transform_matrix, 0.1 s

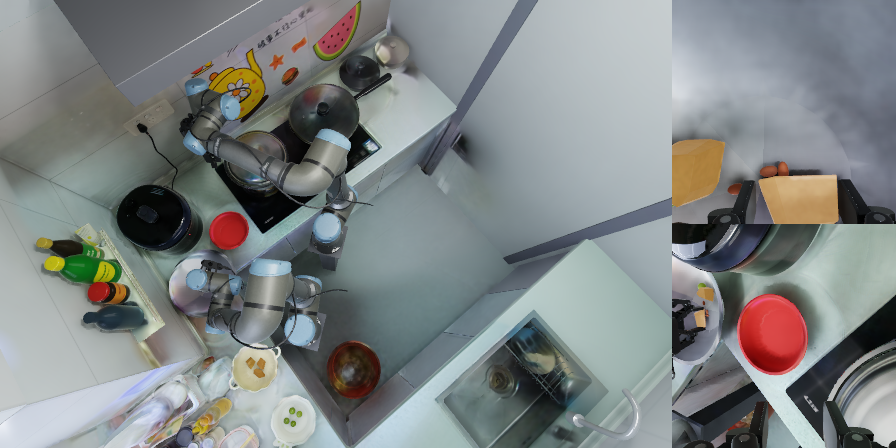R 483 -332 349, -6 47 -88, 11 -87 -47, 40. L 450 129 24, 12 0 -99, -99 -2 -12, 56. Camera -124 130 1582, 6 -26 -96, -97 -24 0
right matrix: 0.992 0.111 -0.062 0.483 0.127 -0.874 0.469 -0.332 -0.002 -0.474 -0.881 0.349; gripper: 0.040
left matrix: 0.017 -0.992 0.122 0.450 -1.000 -0.017 0.001 0.129 0.001 -0.122 -0.993 0.024; gripper: 0.056

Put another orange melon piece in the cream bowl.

right matrix: 0.992 0.110 -0.063 0.483 0.127 -0.873 0.470 -0.332 -0.003 -0.474 -0.880 0.349
left matrix: 0.016 -0.992 0.123 0.450 -1.000 -0.016 -0.001 0.129 0.002 -0.123 -0.992 0.025; gripper: 0.047
